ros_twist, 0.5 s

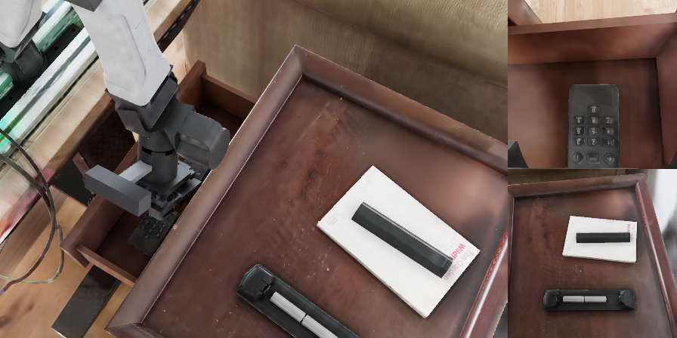R 259 -25 158, 14 -50 -86, -99 -4 -14, 42. Camera 540 -226 1025, -22 34 -92, 85 53 0

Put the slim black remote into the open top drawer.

twist: {linear: {x: 0.000, y: 0.000, z: -0.024}, angular: {x: 0.00, y: 0.00, z: 0.00}}
gripper: {position: 0.032}
